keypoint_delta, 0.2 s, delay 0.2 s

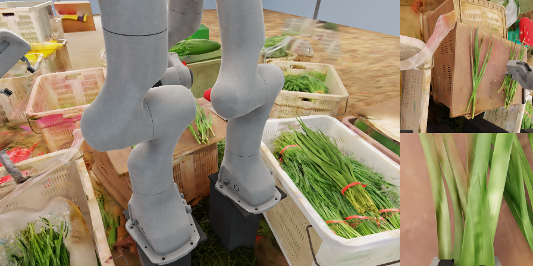R -126 548 969, 0 100 -1, 100 0 -3, 17. L -518 259 673, 47 82 33, 67 -57 48, 78. Camera 603, 0 55 84, 100 0 0

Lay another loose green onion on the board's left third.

R484502476505500499496499506 L500500500
